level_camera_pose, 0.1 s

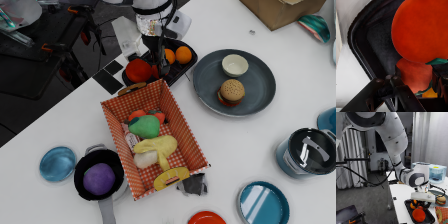R -37 543 439, 1 100 -3, -36 3 93, 43. Camera 577, -2 89 46, 100 2 0
R491636360501600497464503593043

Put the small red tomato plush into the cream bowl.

R498617362503600498465503594003
